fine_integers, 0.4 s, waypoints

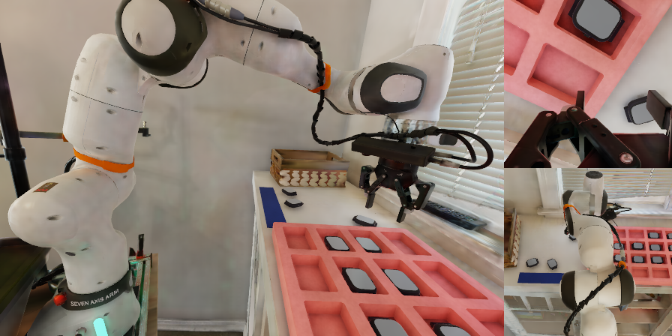R 625 -196 82, 2 3 -100, -15 99 3, 68. Camera 150 -474 286, 39 89 -26, 92 -38 7
62477,-19595,8221,-2363,31092,474,6753

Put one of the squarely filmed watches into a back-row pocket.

66576,-13250,7025,-3880,31143,-76,6725
